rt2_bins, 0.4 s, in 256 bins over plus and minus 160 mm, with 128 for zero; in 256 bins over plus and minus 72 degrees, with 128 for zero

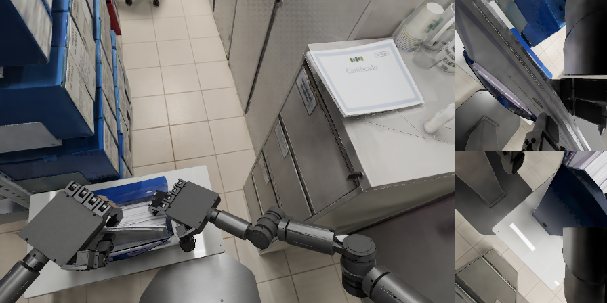R 370 29 238, -29 -6 -96, -96 -4 29, 138, tips -103 -8 162, -192 -154 131, -170 -175 125, -51 -80 43, -35 -101 41. L 366 220 411, 0 -12 -99, 100 -7 1, 3, tips -116 71 127, -108 85 125, -74 84 94, -47 84 40, -29 104 40. Camera 175 27 1191, 42 -19 -89, -22 -97 11

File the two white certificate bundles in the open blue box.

0 128 128 128 128 128 128 39 128 128 128 128 128 128 128 128 128 128 128 128 128 128 128 126 129 116 128 128 129 255 128 128 128 128 128 128 128 128 128 128 128 128 128 128 128
